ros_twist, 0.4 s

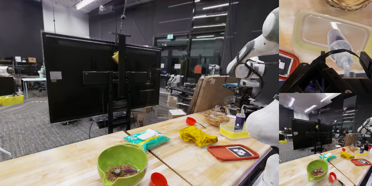R 267 -435 167, 0 0 -100, -13 -99 0, 62. Camera -16 611 419, 79 -59 -18, -59 -81 3

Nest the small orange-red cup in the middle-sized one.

twist: {linear: {x: 0.000, y: 0.000, z: 0.007}, angular: {x: 0.00, y: 0.00, z: 0.00}}
gripper: {position: 0.062}
